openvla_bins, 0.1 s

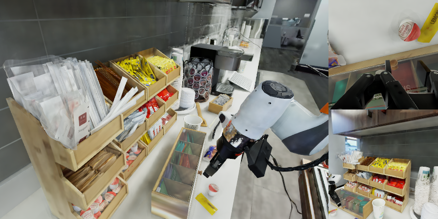R 154 205 629, -30 73 61, -59 37 -72, 44. Camera 559, 5 -88 -48

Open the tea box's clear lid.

127 127 130 128 122 125 127
